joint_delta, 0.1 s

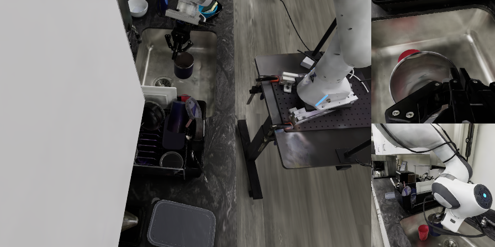R joints -22 36 -12 -105 62 114 38, 594 -185 98, 32 66 -68, 92 -40 5, 7. Camera 598 572 926, -3 -46 -89, -100 7 0

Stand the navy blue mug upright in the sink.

R478549508529525468500493
